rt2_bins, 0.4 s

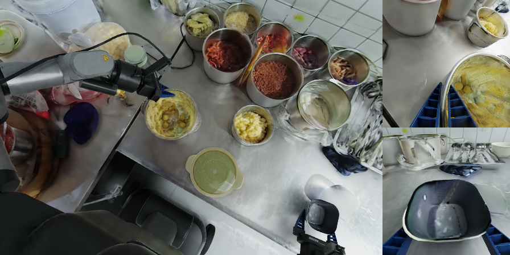R 311 -464 33, 93 11 -36, 12 -99 0, 89. L 448 215 114, 37 -62 -69, -62 -72 31, 9. Camera 223 4 839, 20 11 -97, 49 -87 0

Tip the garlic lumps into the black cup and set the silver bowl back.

0 128 128 128 128 128 128 134 128 128 128 128 128 128 255
